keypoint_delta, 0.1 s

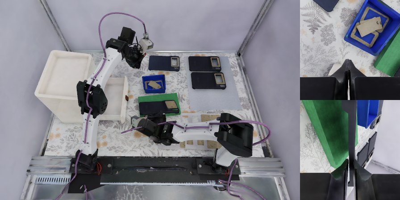R 37 845 417, -14 53 84, 2 -84 54, 9. L -69 776 668, 49 79 36, 57 2 -82, 0. Camera 951, -1 86 51, 100 1 0

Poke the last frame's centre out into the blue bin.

R517460504487476512496493501 L500500500500500500500500500
